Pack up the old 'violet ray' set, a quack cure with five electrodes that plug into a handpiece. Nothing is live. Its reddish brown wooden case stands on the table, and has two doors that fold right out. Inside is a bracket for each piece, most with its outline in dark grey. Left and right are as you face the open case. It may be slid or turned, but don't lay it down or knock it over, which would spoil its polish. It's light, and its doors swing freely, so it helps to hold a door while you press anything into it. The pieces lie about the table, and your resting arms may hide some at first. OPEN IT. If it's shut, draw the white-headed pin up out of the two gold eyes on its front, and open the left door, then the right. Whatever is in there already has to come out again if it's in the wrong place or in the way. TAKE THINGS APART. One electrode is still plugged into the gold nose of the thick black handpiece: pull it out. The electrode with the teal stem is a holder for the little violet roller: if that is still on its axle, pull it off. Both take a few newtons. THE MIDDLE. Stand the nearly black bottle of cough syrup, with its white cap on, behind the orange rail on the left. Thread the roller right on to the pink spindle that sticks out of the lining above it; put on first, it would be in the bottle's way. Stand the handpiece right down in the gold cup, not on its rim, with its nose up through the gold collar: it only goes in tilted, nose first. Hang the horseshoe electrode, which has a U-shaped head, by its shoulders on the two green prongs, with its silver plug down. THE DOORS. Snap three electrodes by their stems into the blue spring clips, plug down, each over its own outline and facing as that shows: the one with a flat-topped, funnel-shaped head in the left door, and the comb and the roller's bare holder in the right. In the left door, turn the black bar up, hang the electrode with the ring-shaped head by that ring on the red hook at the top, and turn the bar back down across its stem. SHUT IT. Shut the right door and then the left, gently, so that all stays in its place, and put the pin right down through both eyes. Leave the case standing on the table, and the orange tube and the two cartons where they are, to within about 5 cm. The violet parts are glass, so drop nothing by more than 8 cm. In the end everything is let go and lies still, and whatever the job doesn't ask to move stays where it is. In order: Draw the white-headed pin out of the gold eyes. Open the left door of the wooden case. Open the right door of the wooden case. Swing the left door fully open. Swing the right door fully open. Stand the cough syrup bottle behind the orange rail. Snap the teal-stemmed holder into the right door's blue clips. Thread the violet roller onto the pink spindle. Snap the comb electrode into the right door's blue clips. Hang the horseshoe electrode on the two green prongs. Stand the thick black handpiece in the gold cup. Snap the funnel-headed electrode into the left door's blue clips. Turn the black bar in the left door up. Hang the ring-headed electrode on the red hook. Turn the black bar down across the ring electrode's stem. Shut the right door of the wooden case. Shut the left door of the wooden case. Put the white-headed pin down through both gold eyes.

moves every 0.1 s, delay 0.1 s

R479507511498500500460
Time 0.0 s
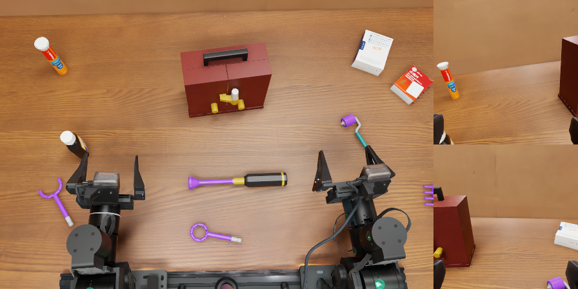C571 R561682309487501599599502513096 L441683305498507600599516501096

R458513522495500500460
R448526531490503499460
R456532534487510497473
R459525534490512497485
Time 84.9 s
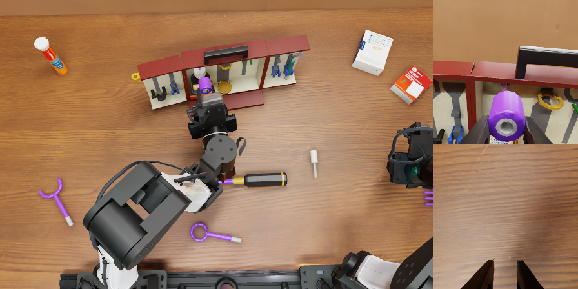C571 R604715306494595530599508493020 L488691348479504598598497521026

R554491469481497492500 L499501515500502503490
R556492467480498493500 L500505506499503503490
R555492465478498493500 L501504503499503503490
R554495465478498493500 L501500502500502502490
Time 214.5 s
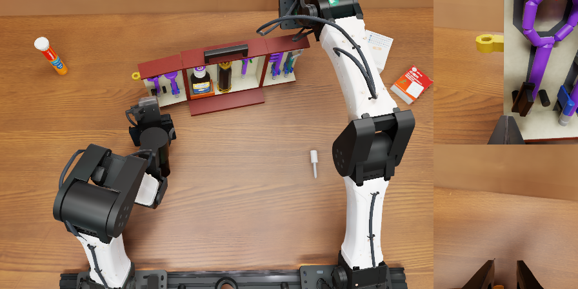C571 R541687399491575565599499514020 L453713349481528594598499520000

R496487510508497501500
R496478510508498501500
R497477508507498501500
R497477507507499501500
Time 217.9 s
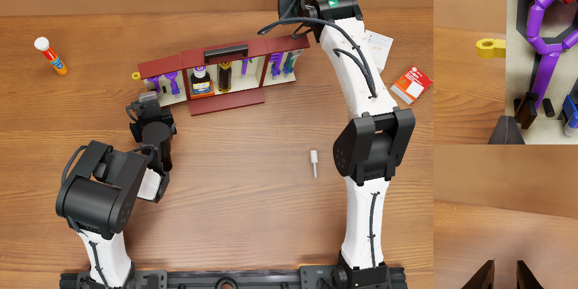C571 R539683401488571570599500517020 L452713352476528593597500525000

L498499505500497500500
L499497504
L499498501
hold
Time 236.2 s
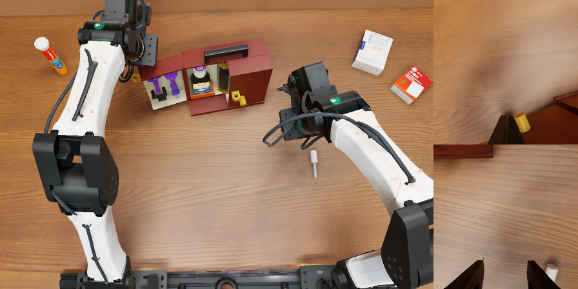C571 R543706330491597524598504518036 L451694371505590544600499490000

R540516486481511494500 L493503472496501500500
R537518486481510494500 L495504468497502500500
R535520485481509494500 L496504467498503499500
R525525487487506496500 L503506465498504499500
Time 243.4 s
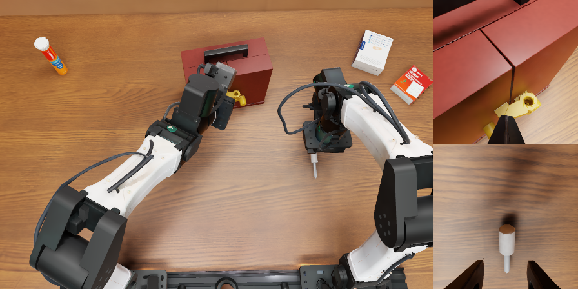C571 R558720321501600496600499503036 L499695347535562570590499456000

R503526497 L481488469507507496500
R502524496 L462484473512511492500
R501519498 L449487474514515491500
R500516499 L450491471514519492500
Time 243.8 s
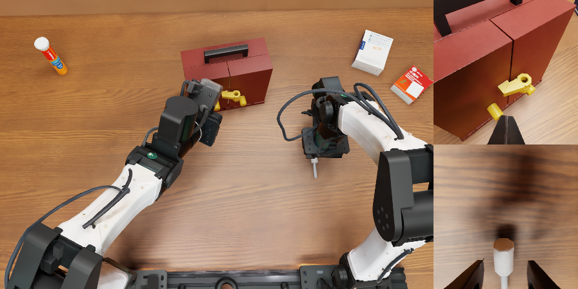C571 R559728320501600496600499503036 L487689338543548576588498452000

R500512499 L457492467514523492500
R500509499 L461490465514525492500
R500506501 L468489466514525492500
R500504501 L475489467514525492500
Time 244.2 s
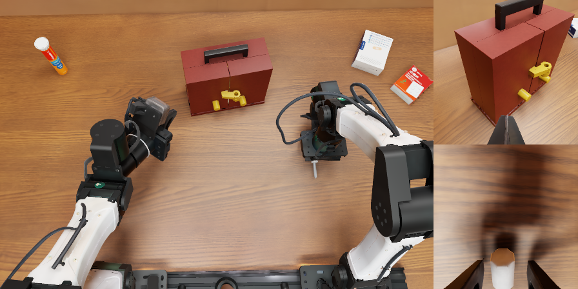C571 R559731319501600496600499503036 L468686330555532577582498442000

R500503501 L487492472510521493500
R500502501 L495495477506518495500
R500503501 L502497484503513497500
R500503501 L503498490502509498500
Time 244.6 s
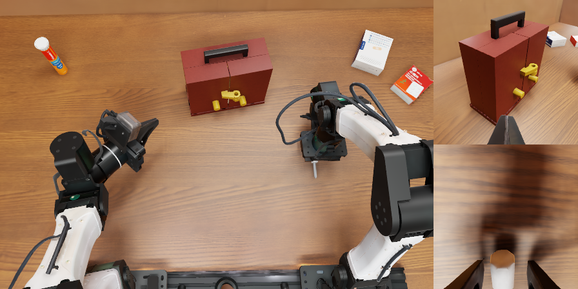C571 R559731319501600496600499503036 L463684325567522571573499431000

R500502500 L502501494501506499500
L500502496501504499500
L498502497
L498503498
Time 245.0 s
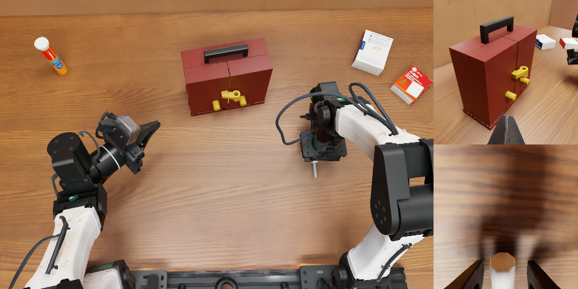C571 R559731319501600496600499503036 L464683323570520568570499428000

L499504499
L500504500
L499502500
hold
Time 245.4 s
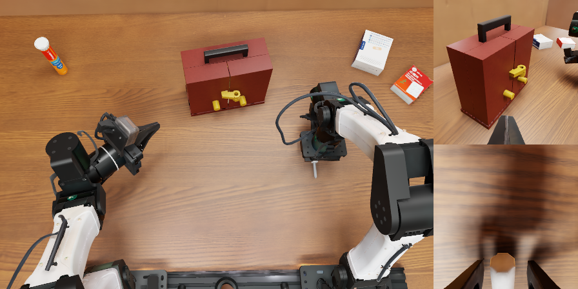C571 R559731319501600496600499503036 L463684323572520567569498427000

hold
hold
hold
R500500500500500501463
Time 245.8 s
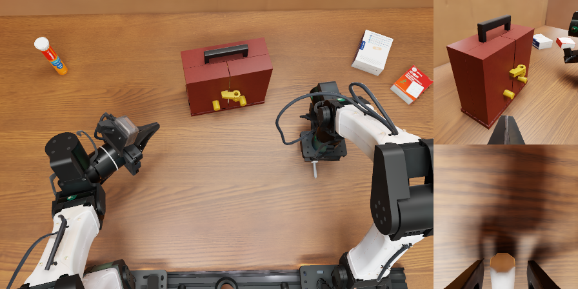C571 R559731319501600496600499503036 L463684323572520567569499427000

R500500500500500501463
R500500500500500500485
R499500500500500500485
R499500500500500500485
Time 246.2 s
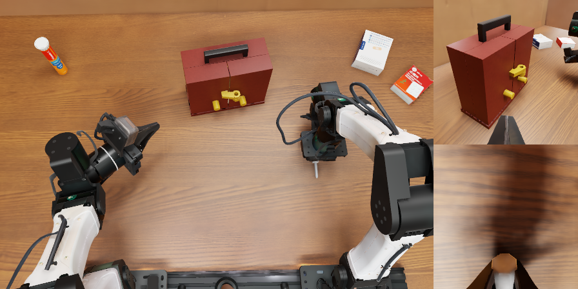C571 R559732319501600496600499503015 L463684323572520567569498427000

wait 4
R498477507503500500490
R497455513506500501490
R489449515513500502490
R480450519521500503490
R474459514523500503490
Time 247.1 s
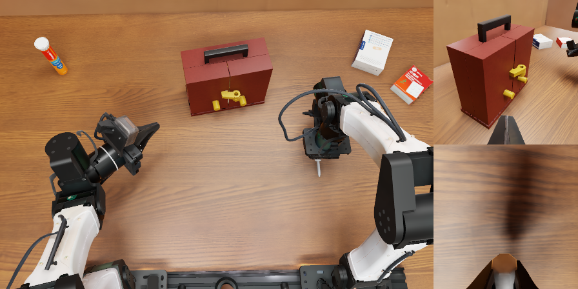C571 R558721321500600502600500504015 L463684323572520567569498427000

R471469509523500503490
R472474507522500504490
R474473507523501503490
R475471508523501503490
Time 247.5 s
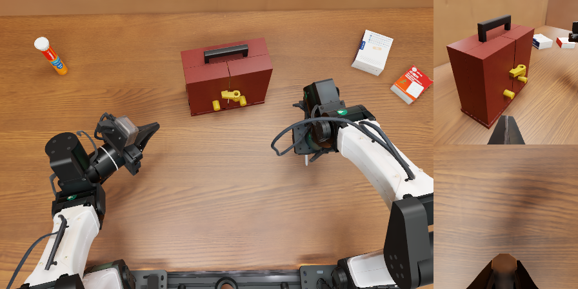C571 R547714324495596528600503508015 L463684323572520567569498427000

R475471508523502503490
R476472508523502503490
R477472507523502503490
R478472507523502503490
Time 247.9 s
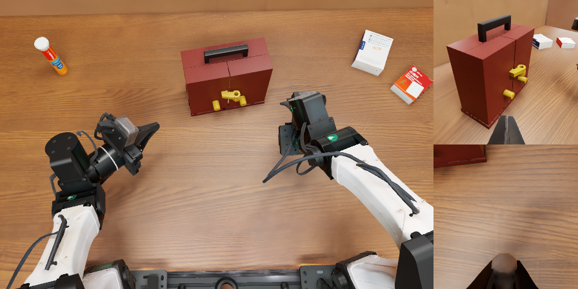C571 R538707328490585551599505512015 L463684323572520567569498427000

R479472508524503503490
R480472508524503503490
R481472507523503503490
R481477507522502501490
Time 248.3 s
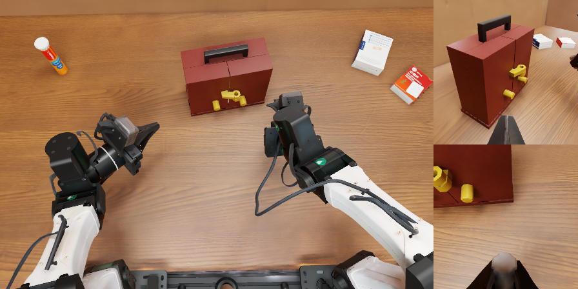C571 R528701331485568571599506516015 L463684323572520567569498427000

R481482507521501499490
R481482507521501499490
R482483507521502498490
R482482506521502498490
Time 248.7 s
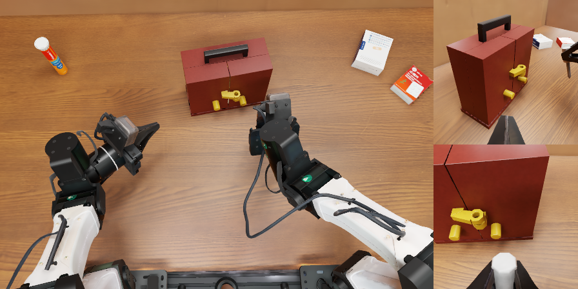C571 R519694335480546587598506519015 L463684323572520567569498427000

R482482506521501498490
R479475511522502499490
R476470516523502500490
R485481521515502497490
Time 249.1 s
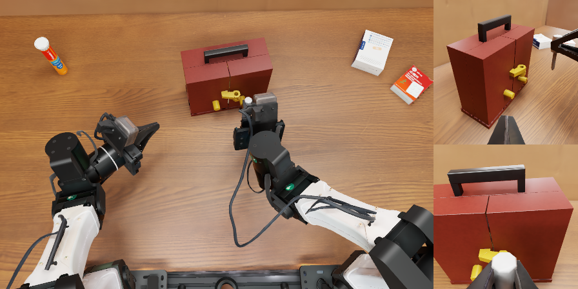C571 R510686340478520596598506521015 L463684323571520567569499427000

R494490526507502495490
R499493522503502496490
R502493517502502499490
R500491511
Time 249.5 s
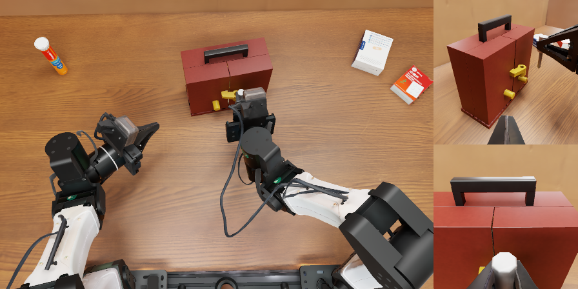C571 R509689344481519596598499519015 L463684323571520567569499427000

R498488508503501502490
R497485507504500502490
R497485507504500502490
R497485507503500502490
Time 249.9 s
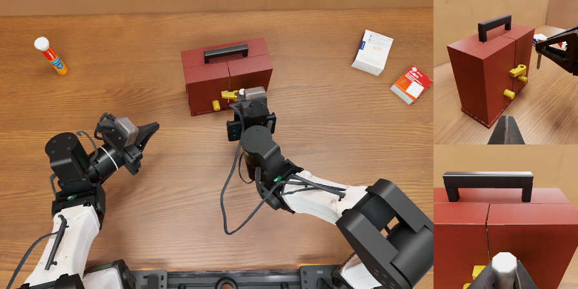C571 R510690345482519596598498519015 L463684323571520567569499427000

R497486507503500502490
R498488505502500502490
R499493503
R499496501
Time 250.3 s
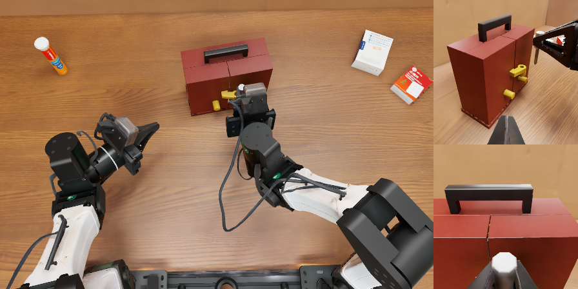C571 R509687346482517597598499519015 L463684323571520567569499427000

R499497500
R500498500
R500498500
R500498500
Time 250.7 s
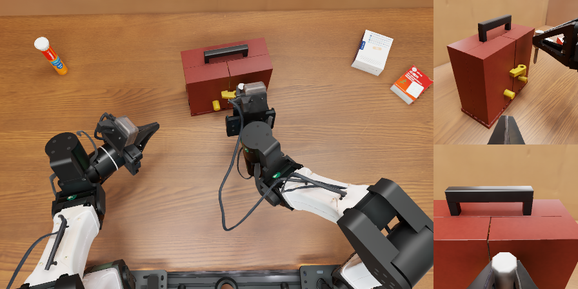C571 R509687347481517597598499519015 L463684323571520567569499427000

R500498500
R500498500
R500497500
R500498500
hold
R501498500
R501498500
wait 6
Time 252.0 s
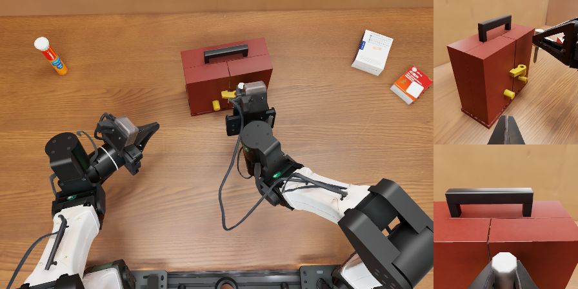C571 R509686347481517597598500519015 L463684323571520567569499427000

hold
R498501505
R497501510
R496502514
R495508514
R495514512498499497490
R495517509498499497490
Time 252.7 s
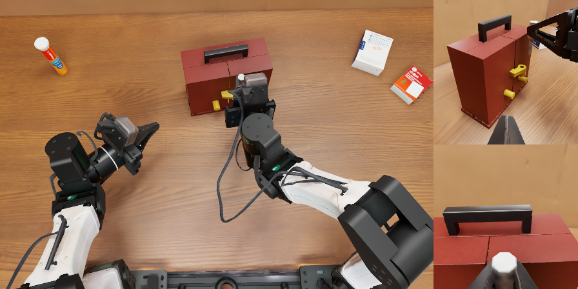C571 R508683351482514597598502518015 L463684323571520567569499427000

R496517508499499498490
R496515506
R497516505498499497490
R497517503498499497490
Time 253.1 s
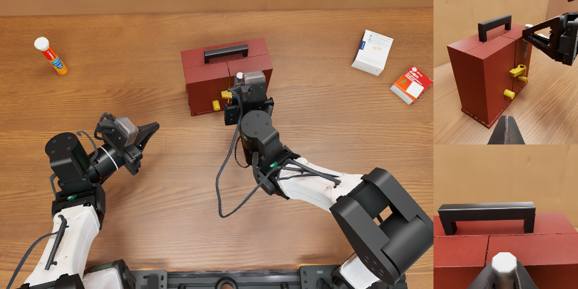C571 R508685353481514597598502519015 L463684323571520567569499427000

R497515503498500497490
R497515502498500497490
R498513502
R498512502
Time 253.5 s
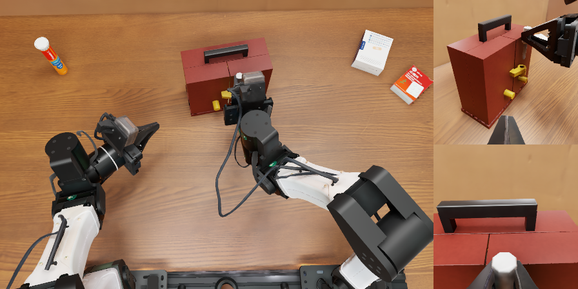C571 R508686353481515597598502519015 L463684323571520567569499427000

R498512501
R498512501
R498509501
R498505500
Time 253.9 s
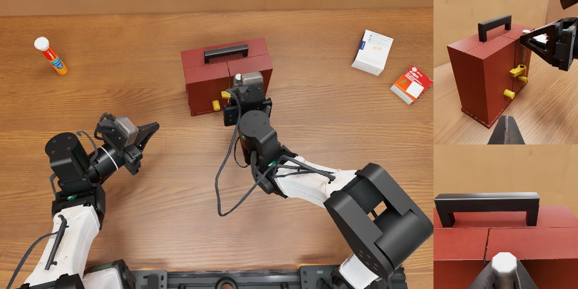C571 R508689353481516597598500519015 L463684323571520567569499427000

R498501500
hold
hold
R500504499
R501506498
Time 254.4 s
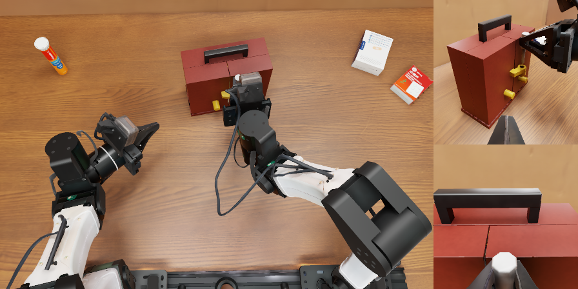C571 R507689353481516597598500519015 L463684323571520567569499427000

R502510497499500499490
R503512496
R502513497
R502513497
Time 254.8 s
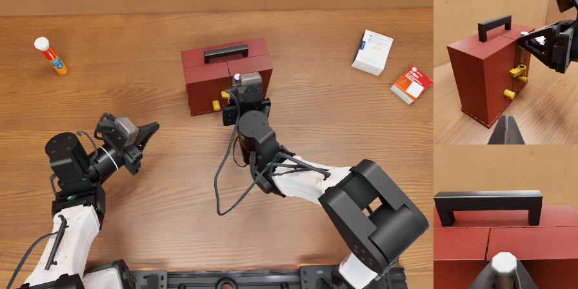C571 R507689354481514597598501519015 L463684323571520567569499427000

R502513497
R502511497499500499490
R502510497
R503510496
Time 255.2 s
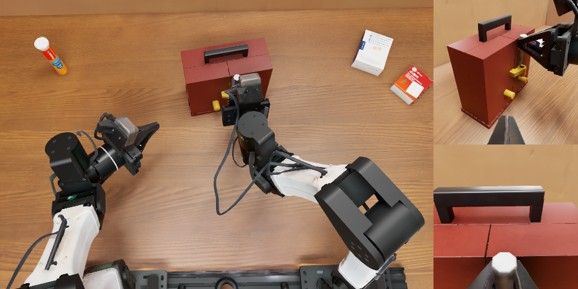C571 R507690354481514597598501519015 L463684323571520567569499427000

R503510496
R503510496
R503510496
R503510496
R503509497
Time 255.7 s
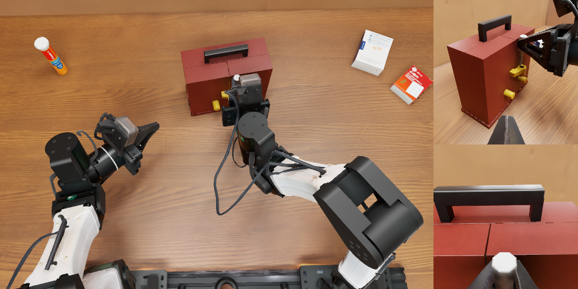C571 R507691354481515597598500519015 L463684323571520567569499427000

R502505498
R501502499
hold
hold
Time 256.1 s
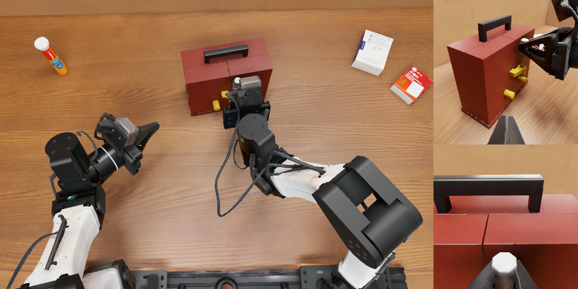C571 R507692353481516597598500519015 L463684323571520567569499427000

R500504499
R500507500
R500510500
R500512500
R500511500
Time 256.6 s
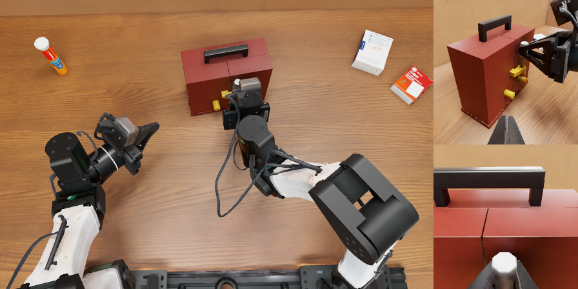C571 R507695353481516597598500519015 L463684323571520567569499427000

R500510500
R500509500
R501508500
R501508500
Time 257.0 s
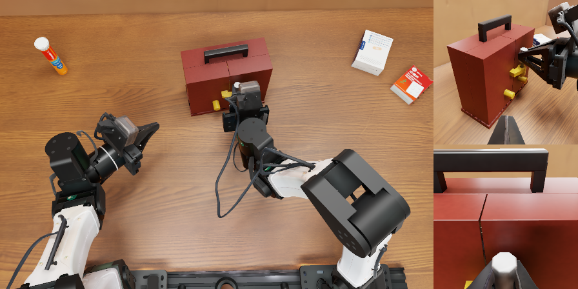C571 R507698353481516597598500519015 L463684323571520567569499427000

R501509500
R501508500
R501505500
R501502500
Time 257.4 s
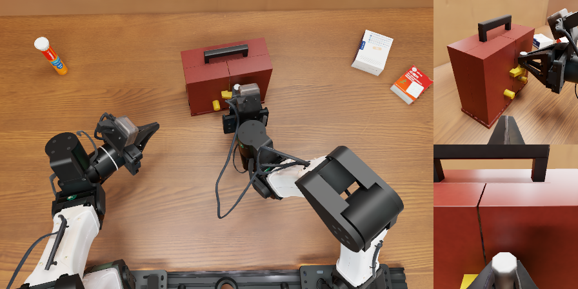C571 R507700353481516597598500520015 L463684323571520567569499427000

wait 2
R501501500500500500514
R501501500500500500510
R500501500500500500507
hold
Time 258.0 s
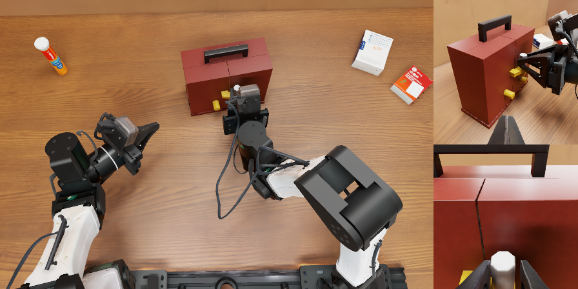C571 R508701353481516597598499520025 L463684323571520567569499427000

R500498501
R500498501
R499498500
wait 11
R502489487501501502500
R503479473502502504500
R505477463503501504500
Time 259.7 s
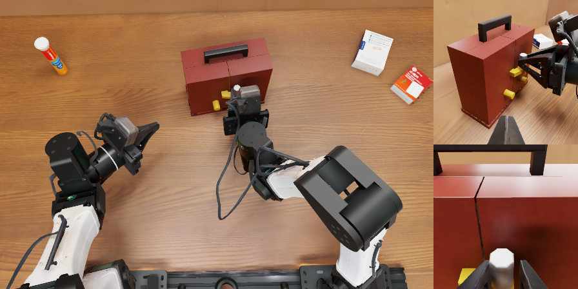C571 R508700350481516597598499519024 L463684323571520567569499427000

R507478462503501504500
R509489465501501502500
R508493466500501501500
R507499475499501501500
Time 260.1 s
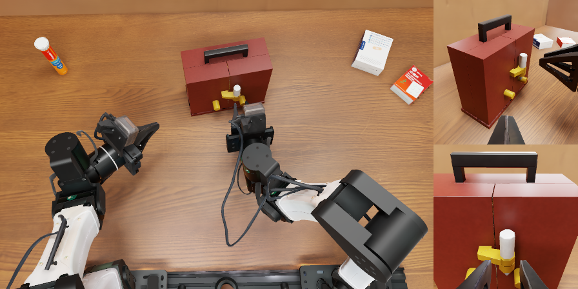C571 R510695338480514597598498520024 L463684323571520567569499427000

R508504484498501500500
R507505492
R504502494
R502498496
